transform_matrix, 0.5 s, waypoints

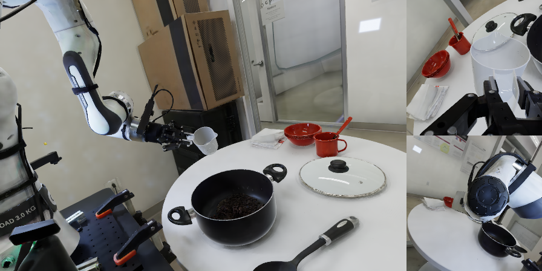R 488 133 224, 67 -64 -38, -72 -42 -55, 26. Camera 119 -521 470, 52 79 -31, 76 -60 -24
matrix: -0.194 -0.718 0.668 0.488 -0.639 -0.425 -0.642 0.133 0.745 -0.551 -0.376 0.224; gripper: 0.026

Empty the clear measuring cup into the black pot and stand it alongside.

matrix: 0.044 -0.761 0.647 0.492 -0.455 -0.591 -0.666 0.164 0.889 -0.265 -0.372 0.146; gripper: 0.000
